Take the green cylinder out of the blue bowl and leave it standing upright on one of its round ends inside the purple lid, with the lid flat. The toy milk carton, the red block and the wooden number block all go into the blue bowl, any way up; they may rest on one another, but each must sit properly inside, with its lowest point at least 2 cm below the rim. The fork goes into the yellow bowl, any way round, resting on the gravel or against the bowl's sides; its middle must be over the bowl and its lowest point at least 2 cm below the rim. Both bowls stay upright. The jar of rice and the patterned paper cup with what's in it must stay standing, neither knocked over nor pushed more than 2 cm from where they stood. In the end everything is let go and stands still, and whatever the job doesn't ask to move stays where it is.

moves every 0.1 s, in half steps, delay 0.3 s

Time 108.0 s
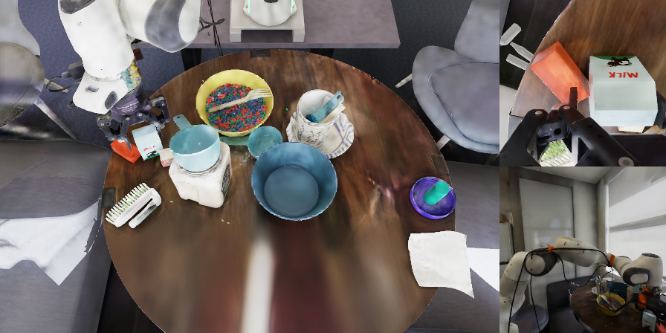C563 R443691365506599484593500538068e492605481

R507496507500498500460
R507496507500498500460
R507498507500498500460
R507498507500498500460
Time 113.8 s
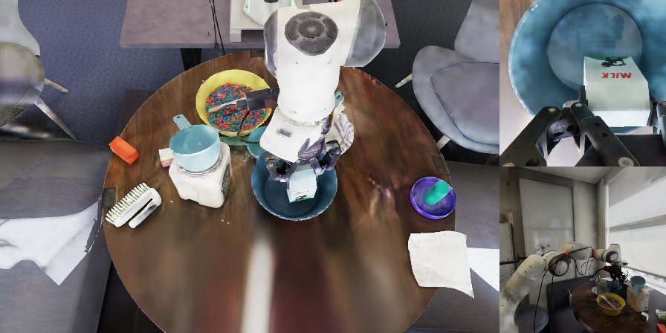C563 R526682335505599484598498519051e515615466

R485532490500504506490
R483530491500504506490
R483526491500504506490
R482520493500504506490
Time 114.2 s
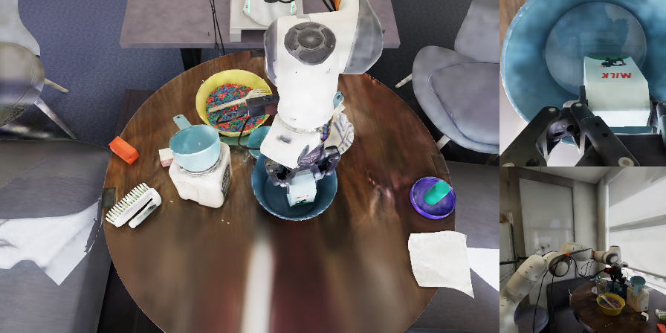C563 R526686334505598483598498519051e515616466

R482516493500504506490
R482512493501504507490
R482512493501504507490
R482510493503506506490
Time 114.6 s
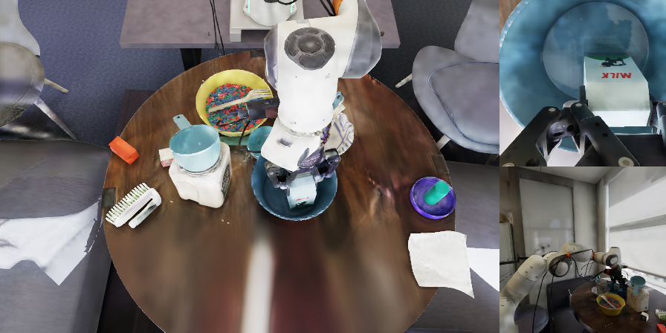C563 R527688334505598483598498519051e515616465

R484510493501504504490
R490506493
R494502494
R500498494
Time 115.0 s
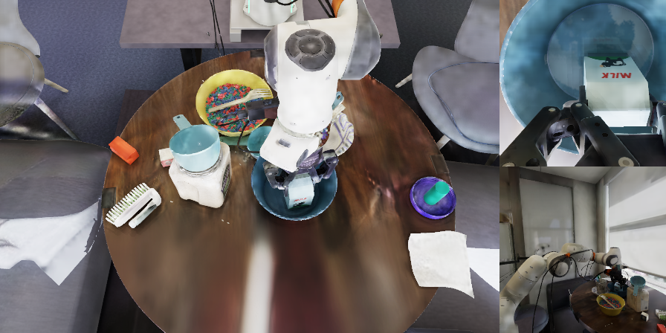C563 R525689334503599483598500518051e515616465

R503496497
R503498500
hold
R501500504
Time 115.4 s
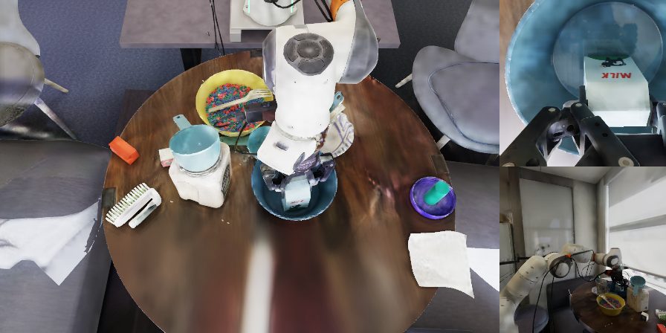C563 R524689333503598483598500518051e515617464

hold
hold
hold
hold
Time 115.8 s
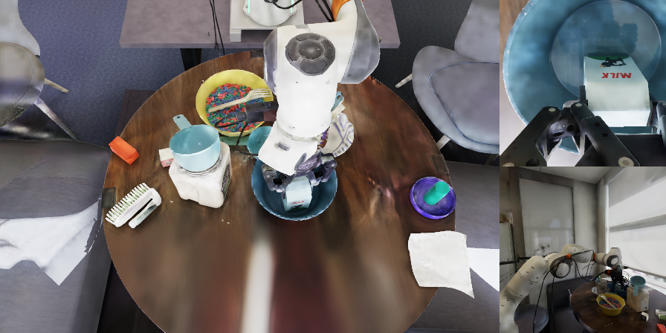C563 R524689333503599483598500518051e515617464

R499500501500500500514
R499500501500500500509
R500500500500500500509
hold
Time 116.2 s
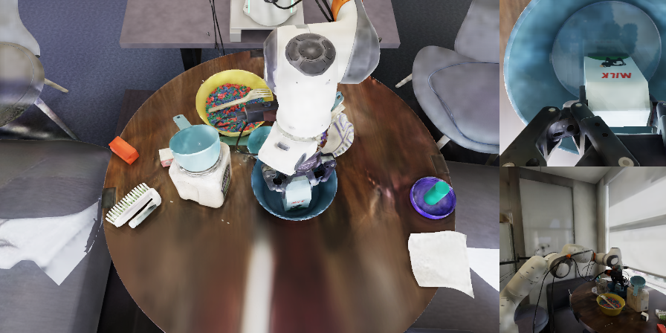C563 R524689333502599484598501518051e515617464

R497454517
R493410535
R480380568500510500500
R470366597499520499500
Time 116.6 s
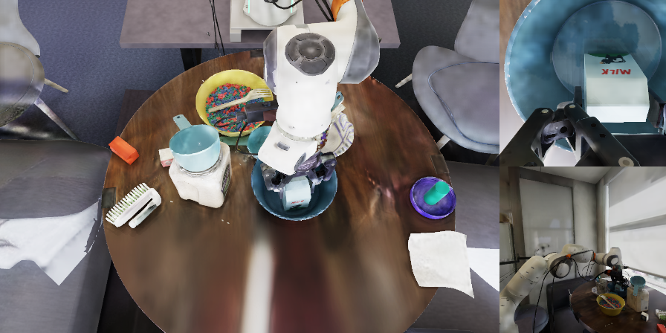C563 R524689333502599483598501518060e515616465

R457388610499522499500
R452422617500522497500
R452450617501520496500
R467478597503516494500
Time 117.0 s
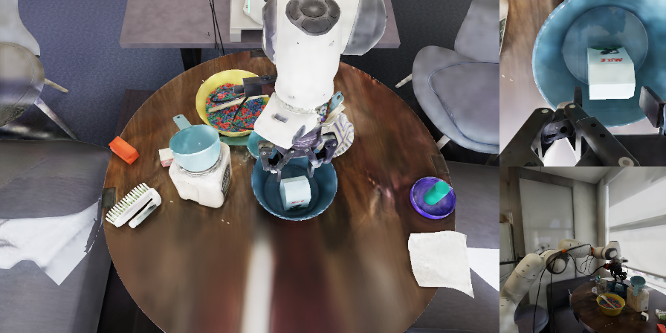C563 R520670339500598481599502511060e515609472

R463486587500514494507
R456488580500516494507
R446484579497516494505
R456486566496514493500
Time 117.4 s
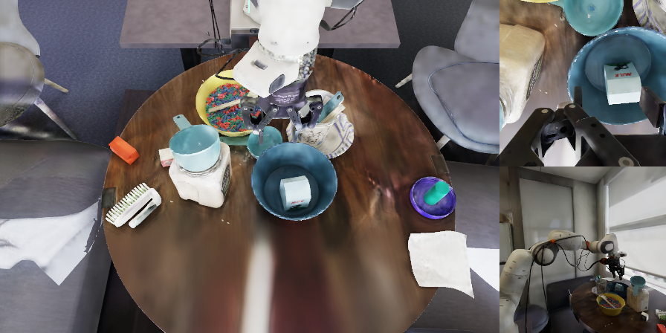C563 R512662351497598482600504502062e513599483

R451486562494514494500
R447488558494514494500
R437490556494516494500
R450494546493514493500
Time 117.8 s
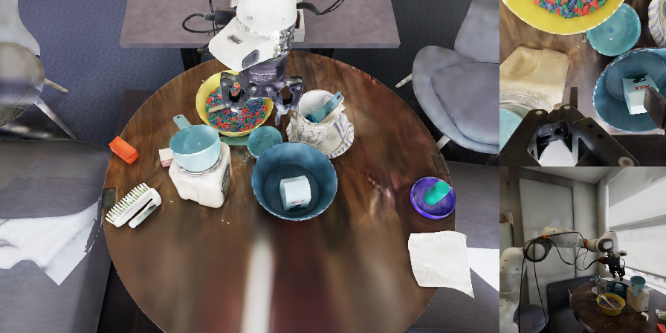C563 R502659359495598483600504494067e512594491

R445496543493514493500
R442498541493514493500
R432498542494516494500
R447500535494514494500
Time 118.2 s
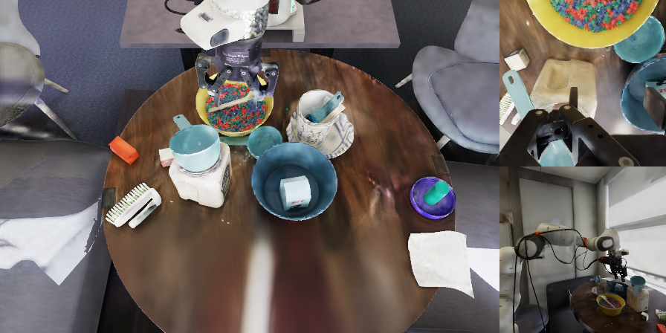C563 R491656364493598482599504486067e511591496

R443502531493514493507
R440504528493514493507
R431504526492516494505
R445506524492512494500
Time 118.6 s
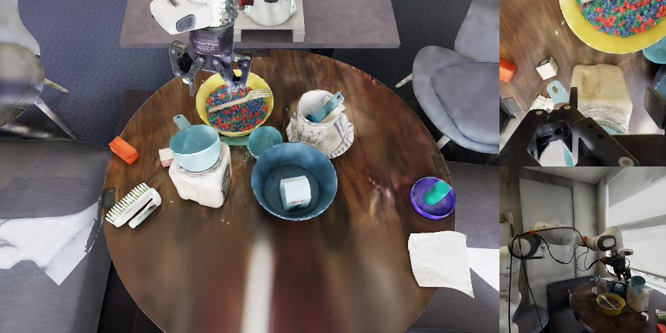C563 R480655369491598482598505479068e510590499

R443510519492512494500
R439514518493514493500
R429516516494514494500
R442516512494512494500
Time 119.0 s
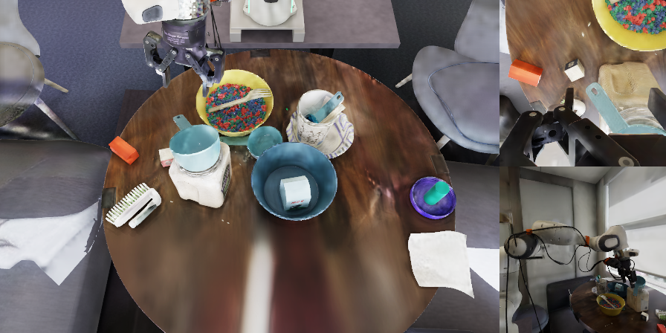C563 R468655372490598482596504471074e508590500

R441526502492512494505
R438534494492514494505
R429544488492516494505
R442540487493512496500
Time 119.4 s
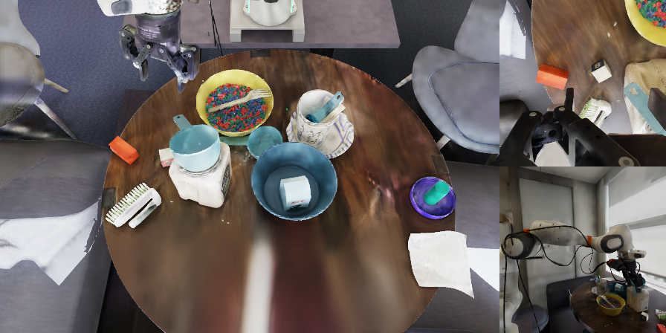C563 R456655375488598482593504464074e506590500

R444550480493514496500
R446558471493514496500
R444566466492516494500
R454558467492514494500
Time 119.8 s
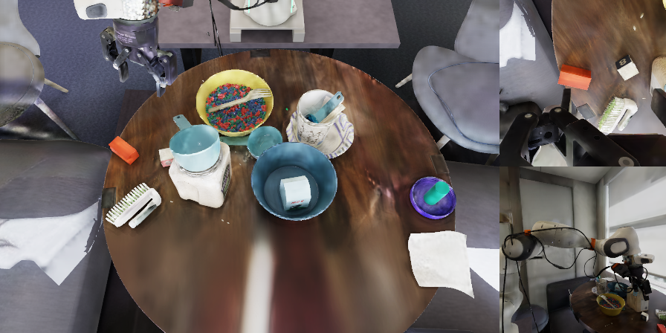C563 R445661375486597482590504456079e503592497

R458566463492514494500
R465572459493516496500
R468580456493516496500
R475570460493514496500
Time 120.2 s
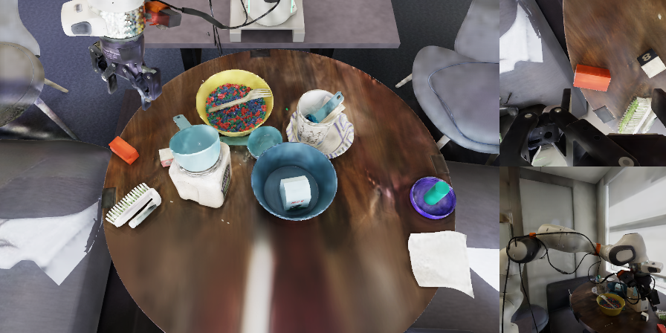C563 R438669373485597482587504451079e500595493

R478566463493510496500
R485558467493506496500
R487550470493504496500
R492544474493504496500
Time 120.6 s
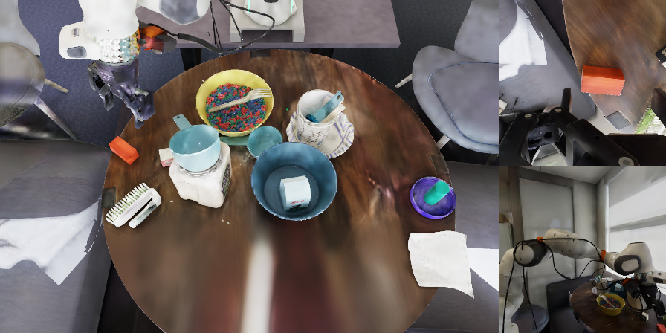C563 R434679369484597482583503445079e498598488

R492538477493504496500
R493532479493502496500
R493528482493502496500
R494526483493502496500
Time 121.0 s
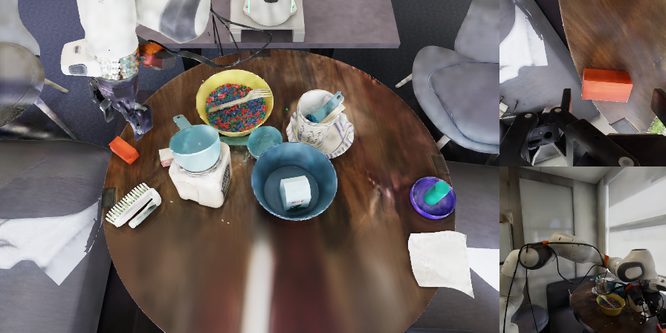C563 R432686367484597482582503443079e497601485

R494526483493502496500
R496526484493502496500
R496522484493502496500
R497516486493502496500
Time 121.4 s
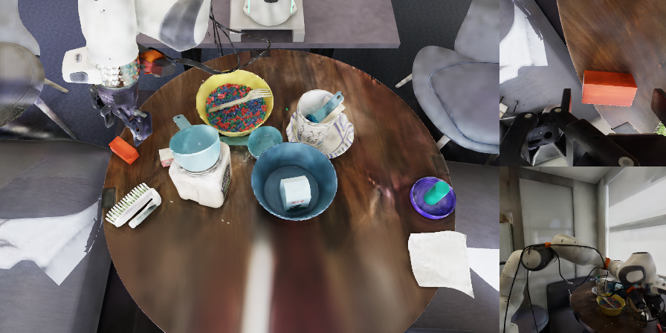C563 R431689366483597482582504443079e496602483

R499512487493502496500
R500508489494502494500
R500506489494502494500
R500506492
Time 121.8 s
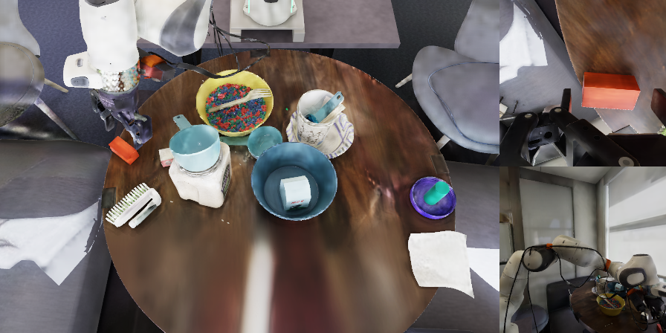C563 R431691365483597482582504443079e495603482

R499506493
R501504496
hold
hold
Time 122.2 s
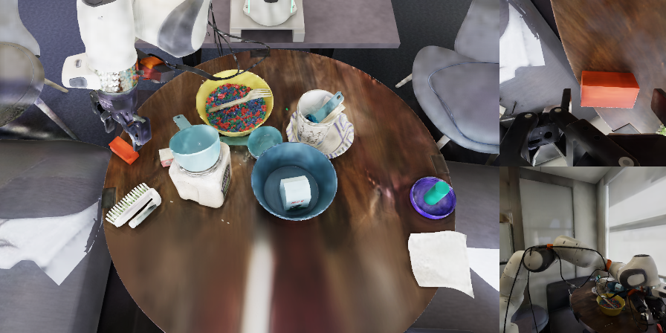C563 R431691364485597480581501441079e495603482

hold
hold
hold
hold
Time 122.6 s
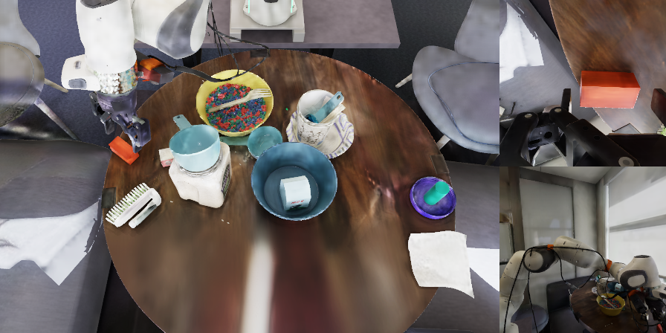C563 R431691364485597480581500442079e495604482

hold
R497512500500506500500
R493522499500512500500
R490532496500512500500
